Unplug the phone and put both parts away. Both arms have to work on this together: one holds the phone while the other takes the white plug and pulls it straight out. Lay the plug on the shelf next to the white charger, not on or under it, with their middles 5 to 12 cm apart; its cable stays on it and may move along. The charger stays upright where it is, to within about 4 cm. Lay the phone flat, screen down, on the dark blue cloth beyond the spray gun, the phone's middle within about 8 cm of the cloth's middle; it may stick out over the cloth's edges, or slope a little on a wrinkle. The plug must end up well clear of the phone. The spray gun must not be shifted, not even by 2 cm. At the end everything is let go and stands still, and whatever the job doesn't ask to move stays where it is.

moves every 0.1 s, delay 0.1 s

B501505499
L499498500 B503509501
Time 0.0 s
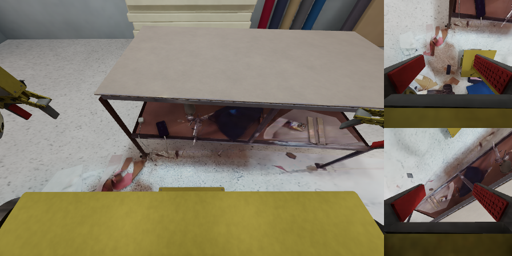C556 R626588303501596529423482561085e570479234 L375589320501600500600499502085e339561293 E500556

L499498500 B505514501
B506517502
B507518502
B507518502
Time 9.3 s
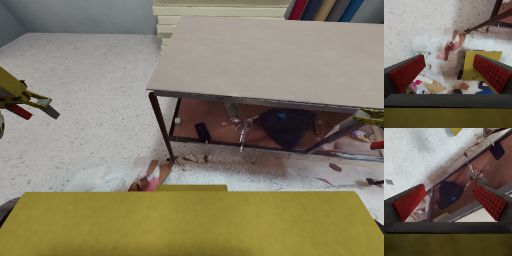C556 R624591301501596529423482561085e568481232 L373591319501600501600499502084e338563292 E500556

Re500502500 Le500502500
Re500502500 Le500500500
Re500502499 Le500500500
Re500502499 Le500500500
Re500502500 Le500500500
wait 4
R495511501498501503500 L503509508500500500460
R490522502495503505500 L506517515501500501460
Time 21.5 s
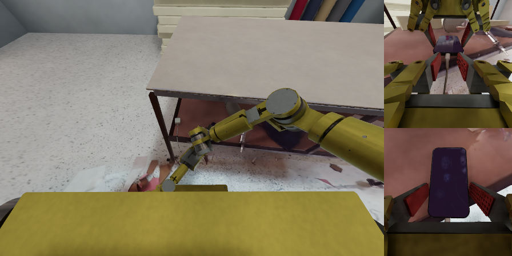C556 R531687363530582549585500447074e559564309 L520685348553530580584499445032e409643240 E500556

L501501504
hold
hold
hold
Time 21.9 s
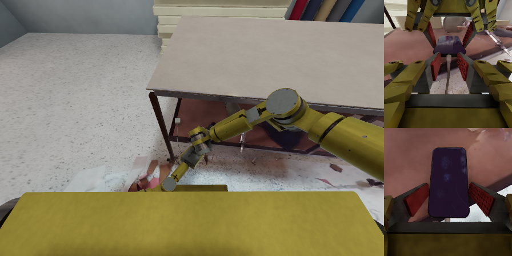C556 R531687363530582549585500447074e559564309 L521685350553530580584499445032e410643242 E500556

L500500500500500500468
L500500500500500500468
L500500500500500500480
L500500500500500500493
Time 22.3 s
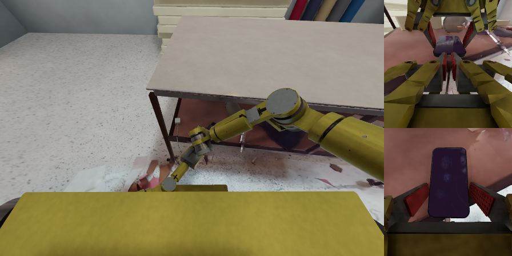C556 R531687363530582548585500447074e559564309 L521685350553530580584499445008e410643242 E500556

L500501500500500500493
L501500500500500500493
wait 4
L498501498
L497500496
L497500495
L496500494
L496500493
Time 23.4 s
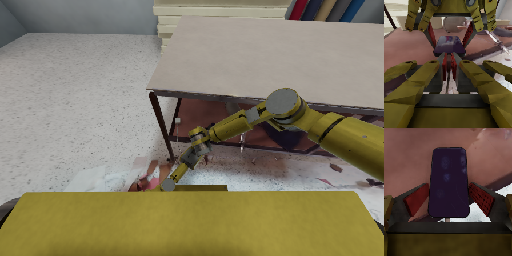C556 R530687362529583548585501447074e559564309 L520685349553530580584500445008e409643241 E500556

L496501493
L496500494
L496500494
L497501495
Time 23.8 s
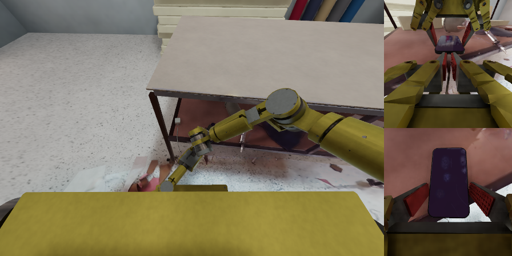C556 R530687362530583548585500447074e559564309 L518685346553529580584499445008e407643238 E500556

L498501496
L499500498
hold
hold
